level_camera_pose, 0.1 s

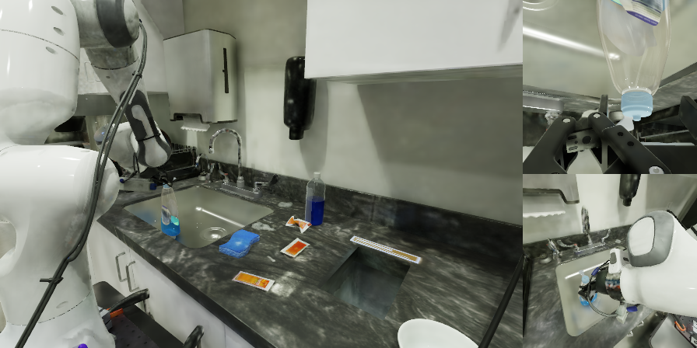R -402 320 1006, 17 68 71, -97 0 23, 69. Camera 404, 0 27 96, 100 0 0
R399580501517568571403500523069

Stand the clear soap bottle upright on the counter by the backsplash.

R401581504518567572403500524068
